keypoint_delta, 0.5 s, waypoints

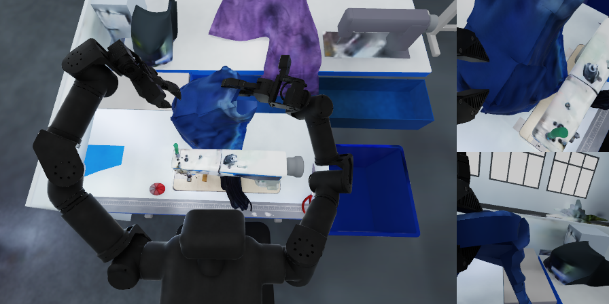R -14 805 519, -89 31 34, 36 93 8, 38. L -206 798 460, 33 94 11, -79 34 -51, 39. Camera 1209, -1 95 31, 100 1 0

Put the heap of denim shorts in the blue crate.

R506463499522548517497476511 L477489492499501501501497511
